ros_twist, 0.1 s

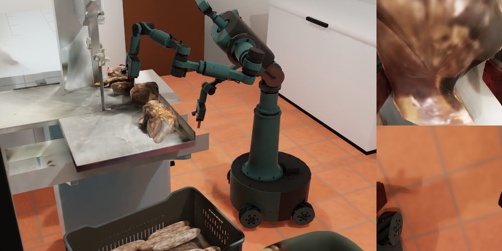R 406 -420 -16, 16 -2 -99, -2 -100 2, 86. L 818 205 543, 17 3 -99, 19 -98 1, 63. Base. Camera 726 2299 1410, -8 -88 -47, -100 9 0

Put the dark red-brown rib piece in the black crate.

right_twist: {linear: {x: 0.000, y: 0.000, z: 0.000}, angular: {x: 0.00, y: 0.00, z: 0.00}}
right_gripper: {position: 0.086}
left_twist: {linear: {x: -0.008, y: 0.024, z: 0.065}, angular: {x: 0.06, y: -0.01, z: 0.03}}
left_gripper: {position: 0.022}
cmd_vel: {linear: {x: 0.000, y: 0.000}, angular: {z: 0.00}}
